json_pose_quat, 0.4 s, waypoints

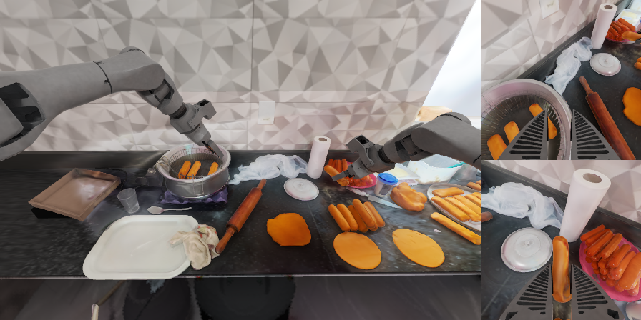R 690 -392 120, 59 13 -80, 41 -90 15, 34. L 711 113 227, 40 -37 -84, -73 -68 -5, 43. Base. Camera 51 26 620, 84 -1 -55, -1 -100 0
{"right": {"position": [0.690, -0.392, 0.120], "rotation": [0.006, 0.922, 0.224, 0.317], "gripper": 0.034}, "left": {"position": [0.711, 0.113, 0.227], "rotation": [0.091, 0.875, -0.391, 0.269], "gripper": 0.043}, "base": [0.000, 0.000, 0.000]}

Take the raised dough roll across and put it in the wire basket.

{"right": {"position": [0.682, -0.314, 0.146], "rotation": [0.111, 0.873, 0.251, 0.402], "gripper": 0.031}, "left": {"position": [0.652, 0.045, 0.258], "rotation": [0.142, 0.742, -0.604, 0.254], "gripper": 0.044}}
